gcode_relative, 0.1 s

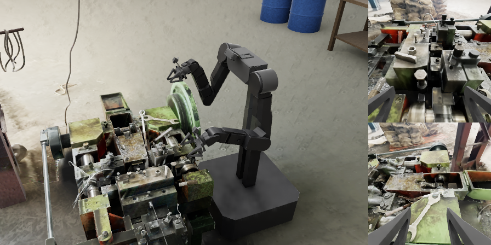R 388 -223 247, 90 9 -43, 5 -99 -10, 50. L 445 249 75, 94 3 -34, 4 -100 2, 100. Camera 871 1506 1155, -26 -78 -56, -95 32 0

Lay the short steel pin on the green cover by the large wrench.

T1 G91 G1 X10.4 Y0.6 Z-1.2 A-0.9 B3.8 C0.3 S44.3
T2 G91 G1 X0.0 Y0.0 Z0.0 A0.0 B0.0 C0.0 S99.5
